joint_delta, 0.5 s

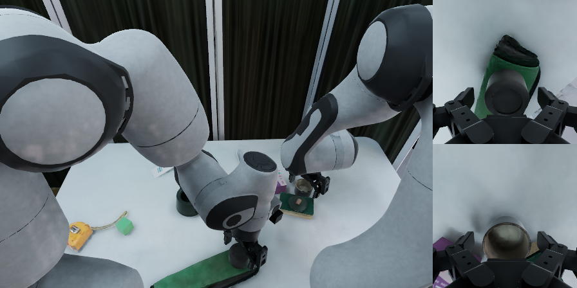R joints -13 17 11 -146 -11 162 10, 448 -255 25, 0 0 -100, -73 -68 1, 85. L joints -7 6 -44 -158 7 154 -55, 208 -32 49, -10 11 -99, -75 -66 0, 85. Camera -152 0 781, 73 4 -68, 2 -100 -3

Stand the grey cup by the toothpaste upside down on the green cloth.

R500502500501500501501496 L501500498500500500500499
